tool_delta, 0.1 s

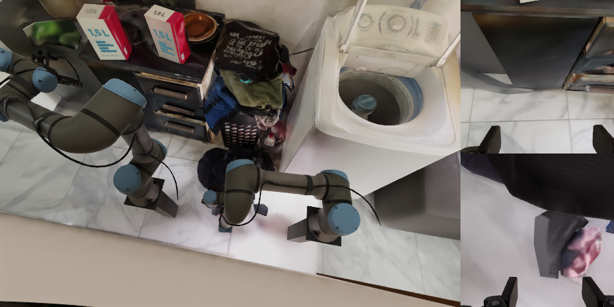R -118 1539 308, 1 100 5, 97 1 -26, 64. L -738 815 731, 10 88 47, 98 -1 -20, 88. Camera 1681, 0 91 42, 100 0 0

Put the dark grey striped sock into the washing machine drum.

R496499524495502501499
